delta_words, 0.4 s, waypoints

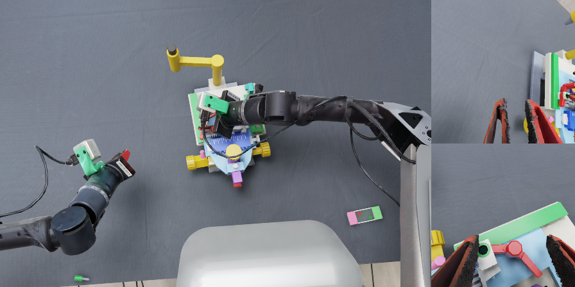R -21 900 311, -70 70 18, 24 -1 97, 55. L -211 838 197, 17 66 73, 82 -51 26, 19. Camera 1035, 0 97 26, 100 0 0

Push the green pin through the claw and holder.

R right 26 up 37 near 8 open 1 L tipaway 0 close 1
